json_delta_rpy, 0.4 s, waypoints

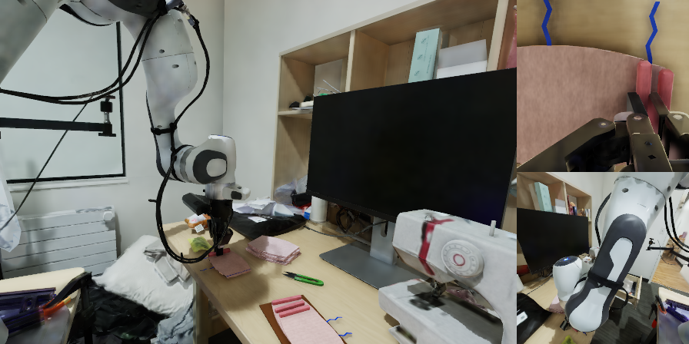R 487 194 19, -2 0 -100, -5 100 1, 8. Camera 206 -477 374, 52 84 -15, 85 -52 3

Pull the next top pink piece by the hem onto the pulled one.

{"arm": {"position": {"x": 3.3, "y": 0.7, "z": 6.4}, "rotation": {"roll": -0.1, "pitch": -0.8, "yaw": -0.2}, "grip": 0.00}}
